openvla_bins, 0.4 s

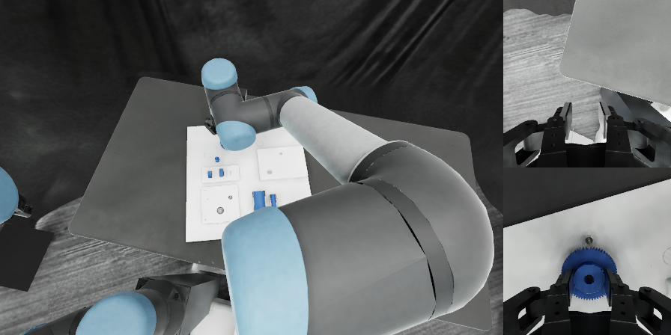R -73 -95 808, -1 37 93, 98 17 -6, 31. L -468 86 494, 0 38 93, 100 -8 4, 29. Camera 758, 0 -37 -93

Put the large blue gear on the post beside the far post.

128 129 130 128 128 128 1 128 128 128 128 128 128 87
